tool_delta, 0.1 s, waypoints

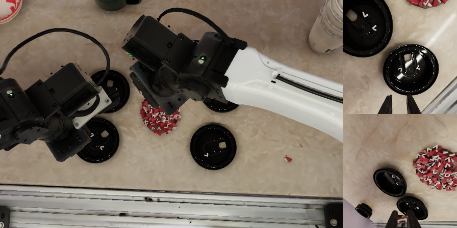R -37 756 239, -40 90 14, 60 38 -70, 13. L -163 794 162, 17 98 7, 57 -3 -82, 20. Camera 860, 1 97 24, 100 -1 0

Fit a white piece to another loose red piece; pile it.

R508540508474515500497 L484498504503489505501
